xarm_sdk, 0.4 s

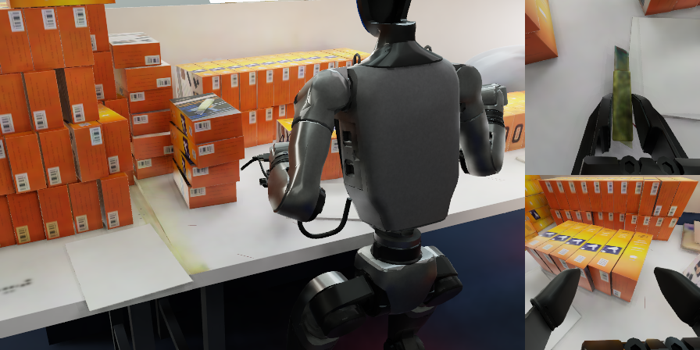R 229 -285 185, 90 33 -28, 33 -94 -6, 82. L 160 130 42, 63 -28 -73, -36 -93 4, 21. Camera -752 578 538, 84 -37 -40, -40 -92 0
right.set_servo_cartesian([228.5, -285.0, 184.8, -168.6, -73.5, 8.4])
right.set_gripper_position(849)
left.set_servo_cartesian([159.5, 129.7, 41.6, 176.9, -43.1, -19.2])
left.set_gripper_position(219)

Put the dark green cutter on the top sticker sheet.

right.set_servo_cartesian([228.5, -284.8, 184.9, -168.4, -73.6, 8.4])
right.set_gripper_position(850)
left.set_servo_cartesian([166.1, 68.4, 45.0, 176.9, -44.3, -30.1])
left.set_gripper_position(0)
